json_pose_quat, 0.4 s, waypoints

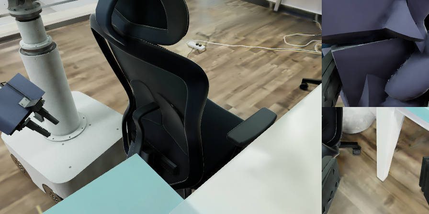R 374 -299 875, 63 34 -70, 48 -88 1, 41. L 72 486 608, 88 -36 -30, -38 -93 0, 32. Camera 906 -510 1353, -46 62 -64, 80 60 0
{"right": {"position": [0.374, -0.299, 0.875], "rotation": [0.092, -0.894, -0.228, -0.374], "gripper": 0.041}, "left": {"position": [0.072, 0.486, 0.608], "rotation": [0.113, 0.790, -0.156, 0.581], "gripper": 0.032}}

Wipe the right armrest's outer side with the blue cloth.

{"left": {"position": [0.079, 0.486, 0.608], "rotation": [0.111, 0.789, -0.158, 0.583], "gripper": 0.022}}
